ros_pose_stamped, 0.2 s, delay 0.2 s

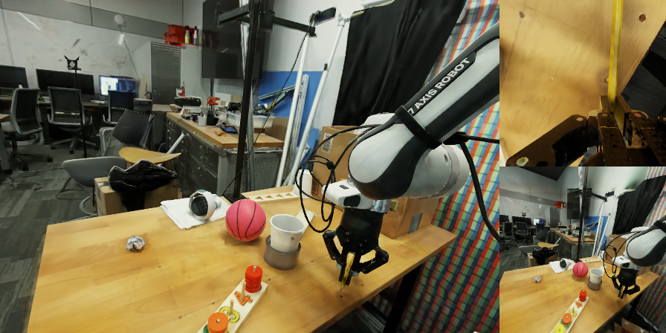R 369 -1 58, -4 7 -100, -90 -43 0, 7. Camera 131 433 418, 80 -53 -30, -52 -85 10
pose: {position: {x: 0.3685, y: -0.0013, z: 0.0582}, orientation: {x: -0.844, y: 0.535, z: 0.036, w: 0.021}}
gripper: {position: 0.0071}

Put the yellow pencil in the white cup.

pose: {position: {x: 0.4411, y: 0.0174, z: 0.1593}, orientation: {x: -0.793, y: 0.572, z: 0.147, w: 0.148}}
gripper: {position: 0.0001}
